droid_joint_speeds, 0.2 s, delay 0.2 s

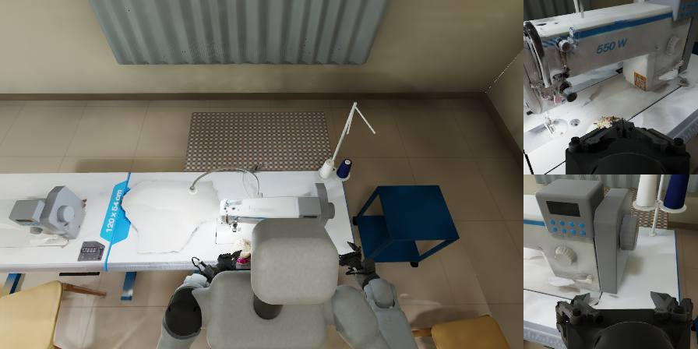R joints 43 -61 -107 137 40 -21 -17, 286 -334 177, 76 21 -62, 26 -96 -1, 89. L joints 107 -68 -30 -130 2 19 27, 287 92 114, 66 -56 -50, -64 -77 0, 2. Camera -116 31 1414, 53 -3 -85, -2 -100 2

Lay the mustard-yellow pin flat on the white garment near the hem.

[0.00, 0.00, 0.00, 0.00, 0.00, 0.00, 0.00, 0.00, 0.03, 0.42, -0.33, 0.02, -0.01, -0.19, 0.29, 1.00]
